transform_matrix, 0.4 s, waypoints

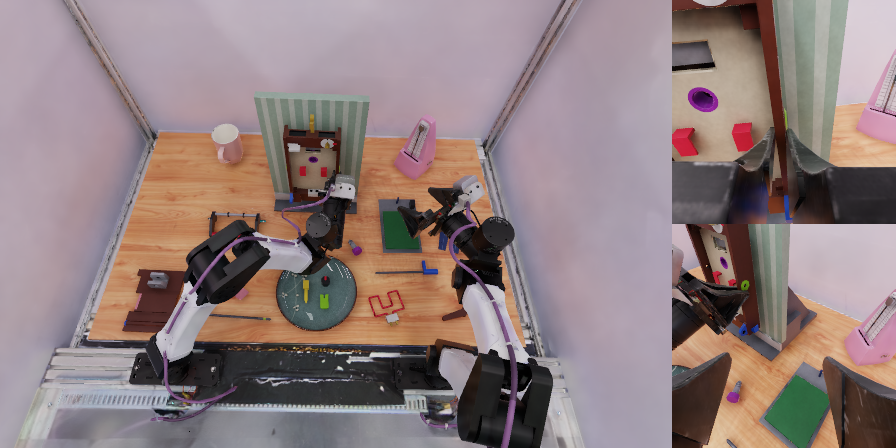R 335 -244 255, 79 61 5, 61 -80 0, 86. L 445 -60 198, 96 -9 26, -6 -99 -10, 10. Camera -120 -49 917, 50 -1 -86, 1 -100 2
right matrix: -0.036 0.606 0.795 0.335 -0.028 -0.796 0.605 -0.244 0.999 -0.001 0.045 0.255; gripper: 0.086
left matrix: -0.266 -0.063 0.962 0.445 -0.078 -0.993 -0.087 -0.060 0.961 -0.098 0.260 0.198; gripper: 0.010

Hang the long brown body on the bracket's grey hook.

right matrix: -0.035 0.605 0.795 0.335 -0.029 -0.796 0.604 -0.244 0.999 -0.002 0.046 0.255
left matrix: -0.268 -0.056 0.962 0.451 -0.073 -0.994 -0.078 -0.058 0.961 -0.091 0.262 0.203; gripper: 0.000
